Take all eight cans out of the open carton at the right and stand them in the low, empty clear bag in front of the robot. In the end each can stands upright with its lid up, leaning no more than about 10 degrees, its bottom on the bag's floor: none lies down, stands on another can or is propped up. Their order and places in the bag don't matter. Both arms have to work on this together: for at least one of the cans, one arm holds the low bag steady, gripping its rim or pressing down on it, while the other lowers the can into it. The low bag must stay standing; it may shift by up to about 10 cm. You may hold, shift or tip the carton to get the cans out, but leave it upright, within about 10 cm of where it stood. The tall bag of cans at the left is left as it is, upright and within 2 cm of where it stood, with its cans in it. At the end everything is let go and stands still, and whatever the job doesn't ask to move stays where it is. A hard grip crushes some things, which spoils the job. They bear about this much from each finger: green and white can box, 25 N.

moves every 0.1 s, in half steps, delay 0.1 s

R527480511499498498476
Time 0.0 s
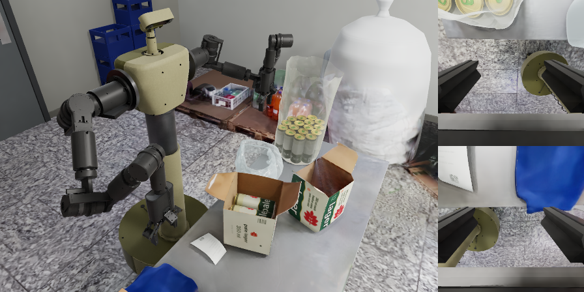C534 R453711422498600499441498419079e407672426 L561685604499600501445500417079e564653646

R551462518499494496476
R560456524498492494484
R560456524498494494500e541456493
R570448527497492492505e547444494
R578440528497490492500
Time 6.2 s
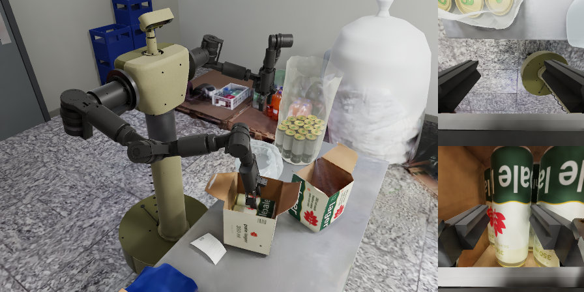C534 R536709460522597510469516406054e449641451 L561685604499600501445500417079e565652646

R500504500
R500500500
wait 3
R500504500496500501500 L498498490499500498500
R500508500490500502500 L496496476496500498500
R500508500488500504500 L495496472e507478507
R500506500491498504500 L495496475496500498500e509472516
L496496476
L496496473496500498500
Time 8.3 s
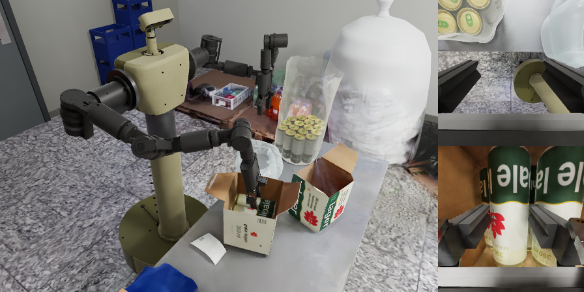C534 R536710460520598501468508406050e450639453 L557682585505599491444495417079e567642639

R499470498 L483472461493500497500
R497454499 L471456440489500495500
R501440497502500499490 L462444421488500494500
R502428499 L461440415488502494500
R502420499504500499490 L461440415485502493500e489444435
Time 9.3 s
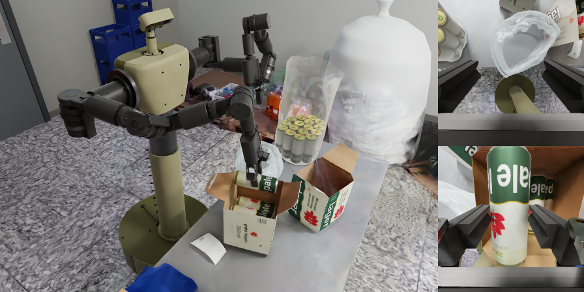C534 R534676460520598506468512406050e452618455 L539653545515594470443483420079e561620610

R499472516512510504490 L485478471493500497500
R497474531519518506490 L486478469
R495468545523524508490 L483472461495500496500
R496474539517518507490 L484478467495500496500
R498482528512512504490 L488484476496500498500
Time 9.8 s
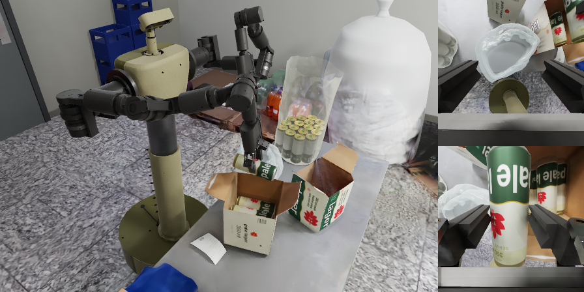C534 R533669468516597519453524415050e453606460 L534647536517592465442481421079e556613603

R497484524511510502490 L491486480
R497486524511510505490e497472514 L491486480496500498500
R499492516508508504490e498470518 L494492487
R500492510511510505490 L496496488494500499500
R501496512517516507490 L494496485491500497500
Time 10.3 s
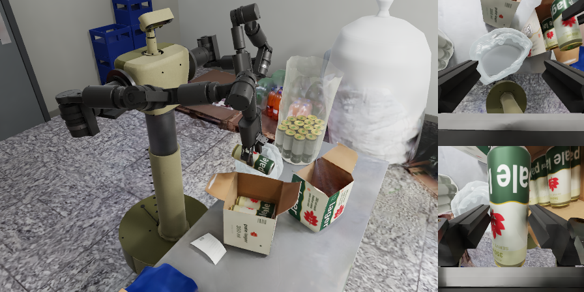C534 R533666473516595526444531423050e452601463 L532644531519590462442479421079e554611600

R500498514520518508490 L492498481491500494500
R500500510518518509490 L492500481492500496500
R499500513518518509490 L492500481491500497500
R499500513520518508490 L492500481489500495500
R499500513524520510490 L493500483491500494500
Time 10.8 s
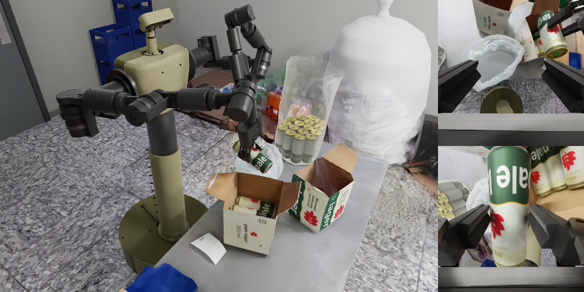C534 R532666477516591539430538440050e452602460 L530643527522586454441474423079e554612599

R499500516525524512490 L493500483492500496500
R499500516525524512490 L491498480489500495500
R499498516526524509490 L488498476488502494500
R500498514525526507490e471430479 L490494478492502496500
R502492513525526507490 L492490481e496482498
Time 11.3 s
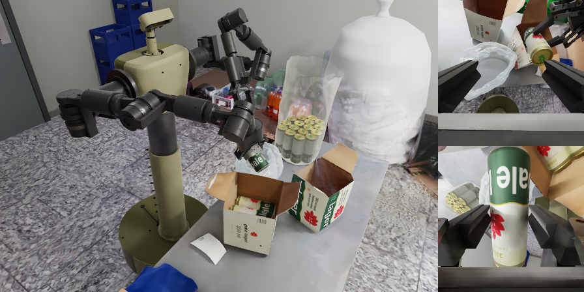C534 R532666481518581556415541467050e450600456 L528643521526580447439471426079e553613598

R500490517519518506490 L493490483497500499500e494478499
R498488518511512505490 L493488486
R498486518509508503490 L494490487499500498500
R499488516508508502490 L495492489
R500490514507508503490 L495494489497500499500
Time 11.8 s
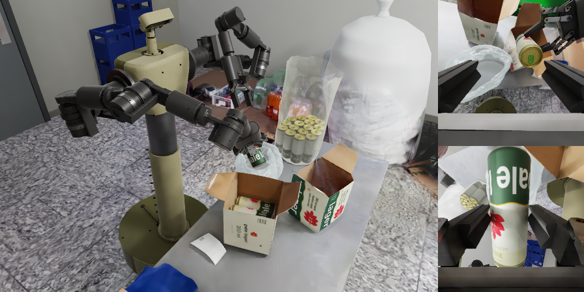C534 R531664486523573564410540486050e446591453 L526640517527579445439470427079e552609597

R499490513507506503490 L496494491
R500492510506504501490 L497494492e499484506
R500494507504504502490 L497494492e499482506
R500494507504504502490 L497496495499500498500
R500492510504504502490 L497496495
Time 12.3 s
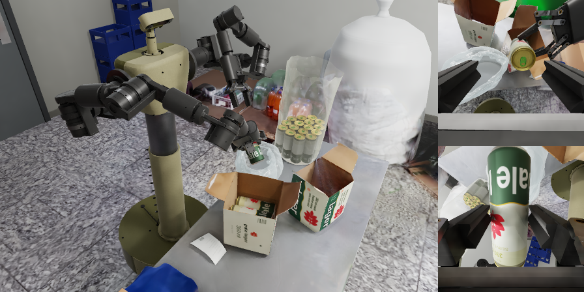C534 R531662488524571566408539492050e444588453 L525639515527578444439469427079e551607597

R500492510504504502490 L498496494
R500494507504504499490 L498496494
R499496506504504499490 L497496495
R501496504 L497496495497500499500e500486507
R501496504503504501490 L499496496e502484510
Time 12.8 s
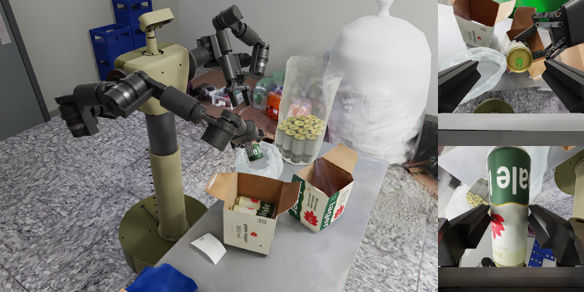C534 R530661490526569568407538497050e443585453 L524638514527578443439469427079e550605596

R499496506 L501496497
R501494504501502502490 L498498497
R501496504
R501496504503502501490 L498498497
R501496504 L498498497
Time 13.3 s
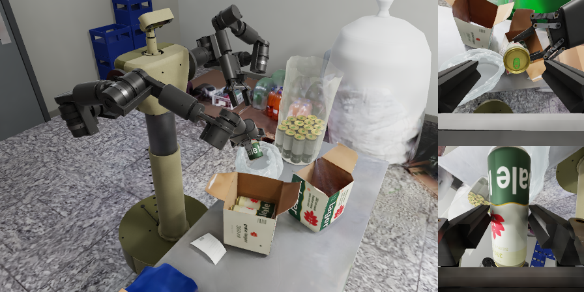C534 R531660491527568568407537499050e442584453 L524637513528577443439468428079e550603597

R501498504503502501490 L499498498
R501498504 L498498497e500486507
R501496504503502501490 L498498497e501484509
R501496504 L501498497
R499496506503502501490 L501498497499500498500
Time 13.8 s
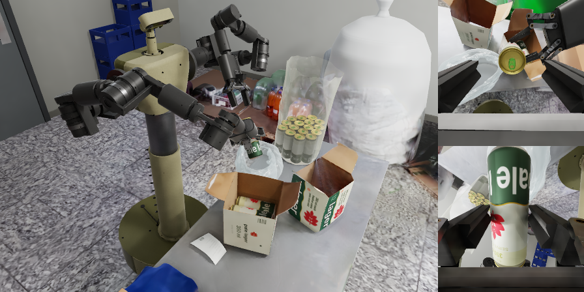C534 R530659493527567569407537501050e442583453 L523637512528577443438468428079e550601597

R499496506 L498498497
hold
hold
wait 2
R496474508493504500490
R491450516483506500490
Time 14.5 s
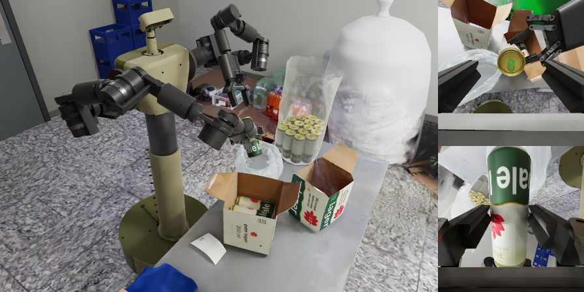C534 R530658493528567569407536503050e441581454 L523637512528577443438468428079e549601598

R493442517482504498490
R489450520486504497490
R487454526493502500490
R486454532
R491474518
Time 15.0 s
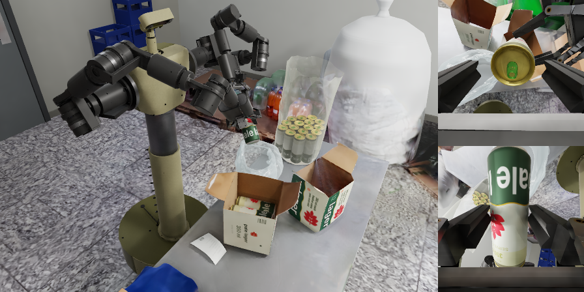C534 R527644499531574560407537503050e434567464 L523637512528577443438468428079e549601598

R498492504
hold
hold
L500500500500500500462
L500500500500500500462
L500500500500500500472
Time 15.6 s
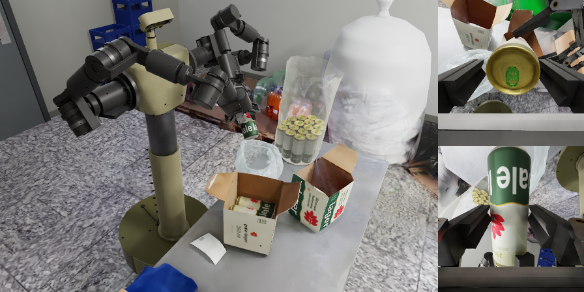C534 R526642500531574560407537503050e432565466 L523636511528577442438468428057e549601598

L501500502500500500485
L501500502500500500485
L500500500500500500485
R500500500500500500528
R500500500500500500528
R500500500499500498523
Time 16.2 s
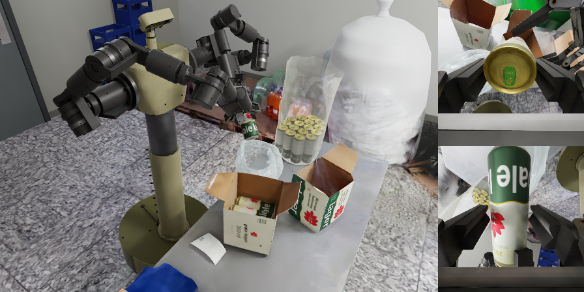C534 R526642501531574560407537503071e432565466 L523637512528577443438469428057e549601597

R500502500499500498506
hold
hold
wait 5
L506506501503500501490e500500500
L519520506512498499490e499500498
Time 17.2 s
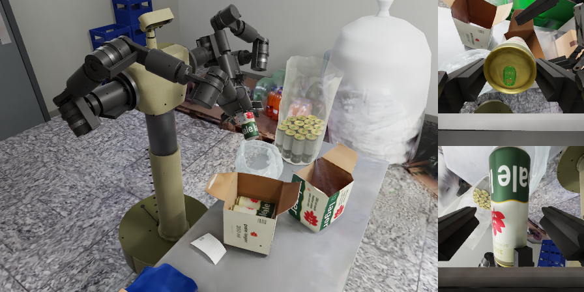C534 R527642501532574559407537503077e432565466 L523637512528577443438469428057e549601597

L532538514523498498490e497500495
L546552524533498502490e497502495
L554562533539498504490e497502495
L557566540543498506490e495502493
L556564546543498509490e494502492
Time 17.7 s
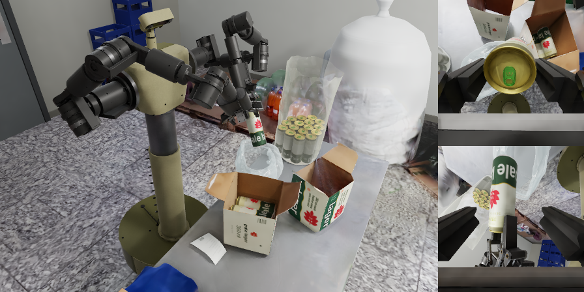C534 R527642501532574559407537503077e432565466 L537651519527592471439492421057e548601596

L551558552542500515490e495504493
L547550553538500520490e495504493
L541542549531500520490e495504493
L534532545525500519490e495504493
L526522538521500520490e494504492
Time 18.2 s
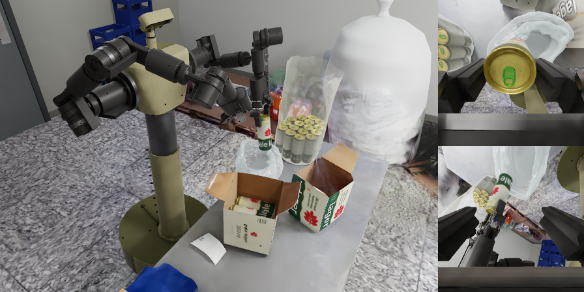C534 R527642501532574559407537503077e432565466 L548663531513599500438508422057e547602594

L522516528514500517490e494502492
L516510520508498511490e498502497
L506504513505498507490e498502497
L501502504e499500498
hold
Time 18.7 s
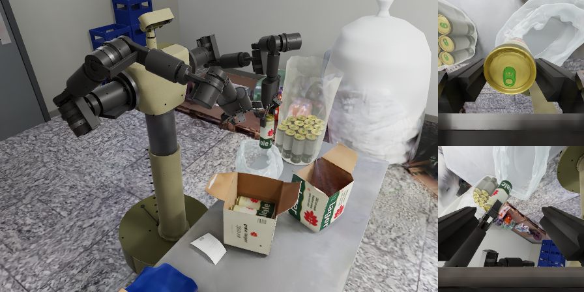C534 R527642501532574559407537503077e432565466 L553667537502599510437509423057e546603593

hold
hold
hold
R502520499501500504500e512512499
R508576497497502514500e539540504
R510642500493504525500e567572512
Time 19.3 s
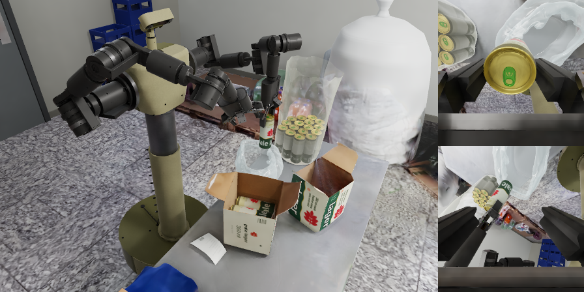C534 R527645501530574560407536503077e435568467 L553667537502599510437509423057e546603593

R504690512488504532500e581602522
R488710532488500535500e582620533
R473706553490496534500e570626541
R464678567492494527500e552616544
R462636565494494519500e533588540
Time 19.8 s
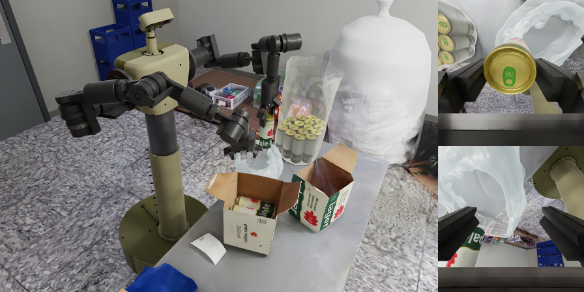C534 R524700510505586551400505501077e453596474 L553667537502599510437509423057e546603593

R474580543496496512500e517556525
R490528517e506524508
R498506504
hold
hold
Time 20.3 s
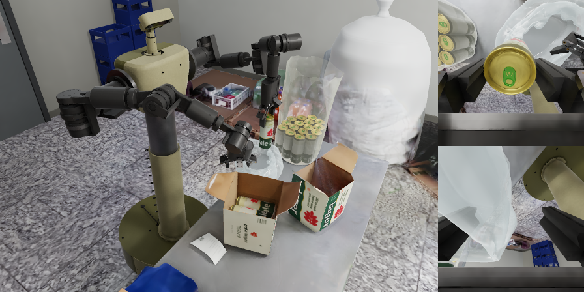C534 R521709516500587550400500499077e457606479 L553667537502599510437509423057e546603593

hold
R500500500500500500460
R500500500500500500460
R500500500500500500460
R500500500500500500460
R500500500500500500472
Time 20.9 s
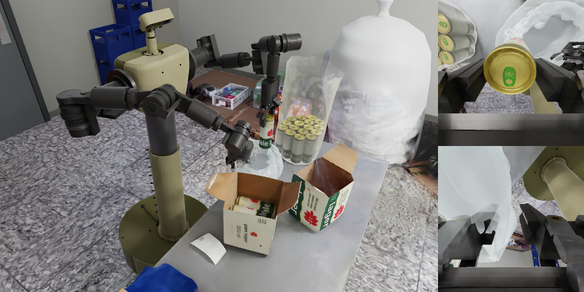C534 R521709516500587550400500499013e457606479 L553667537502599510437509423057e546603593

R500500500500500500488
hold
hold
hold
hold
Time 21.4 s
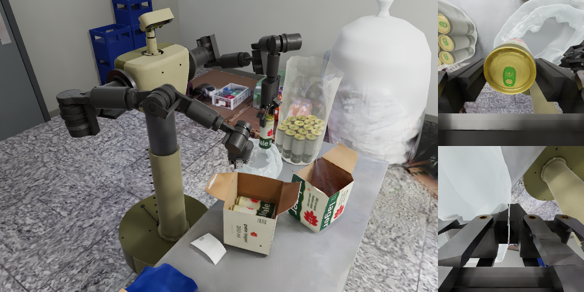C534 R521710516500587550400500499001e457606479 L553667537502599510437509423057e546603593

hold
hold
hold
hold
hold
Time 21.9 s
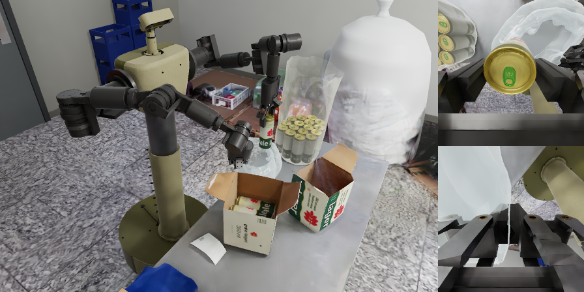C534 R521710516500587550400500499002e457606479 L553667537502599510437509423057e546603593

hold
hold
hold
hold
hold
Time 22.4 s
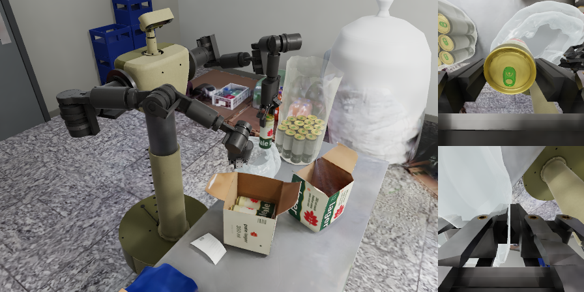C534 R521709516500587550400500499002e457606479 L553667537502599510437509423057e546603593

hold
hold
hold
hold
hold
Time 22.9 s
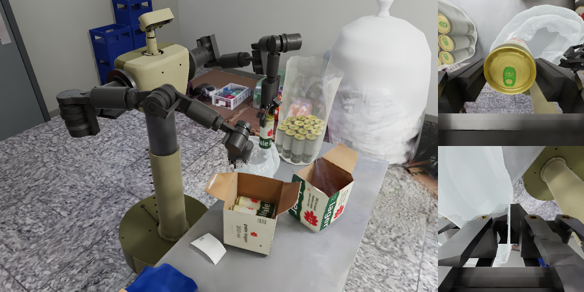C534 R521709516499587550400500499002e457606479 L553667537502599510437509423057e546603593

hold
hold
hold
hold
R505500504500504500498e498494501
R514500512500518500498e495476503
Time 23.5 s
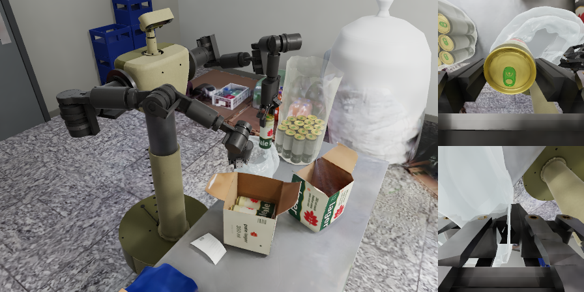C534 R521710516500587549400500500003e456604479 L553667537502599510437509423057e546603593

R518502526502532499498e490454507
R516500537501536497498e487444509
R507496541500534500498e485444510
R499494540500528500498e485454510
R495496525500516500498e490470507
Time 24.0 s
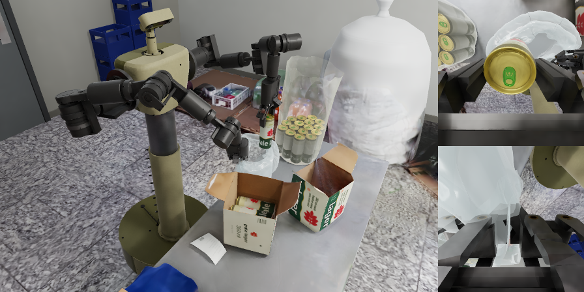C534 R524710525516587547405500531002e454594480 L553667537502599510437509423057e546603593

R498498508e497488502
hold
hold
hold
hold
